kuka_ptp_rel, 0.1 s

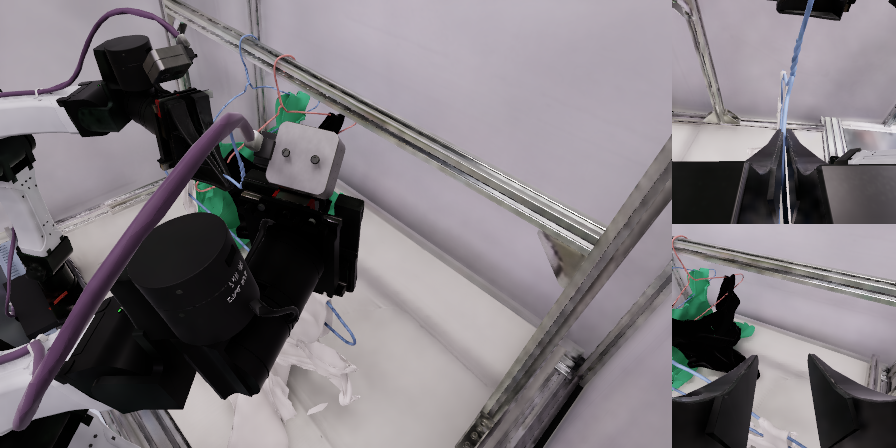R joints -48 58 92 -19 -74 14, 239 -323 537, 90 44 8, 44 -90 1, 44. L joints -53 95 107 -6 34 -8, 221 -141 485, 6 -100 6, -100 -6 8, 4. Camera 16 -552 820, 52 52 -68, 73 -68 4

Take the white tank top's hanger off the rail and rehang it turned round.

R: PTP_REL {A1 -0.36, A2 0.05, A3 0.26, A4 -0.57, A5 0.05, A6 -0.23}
R: GRIP(44.1)
L: PTP_REL {A1 -0.48, A2 3.21, A3 3.97, A4 -0.93, A5 -3.26, A6 0.19}
L: GRIP(0.0)
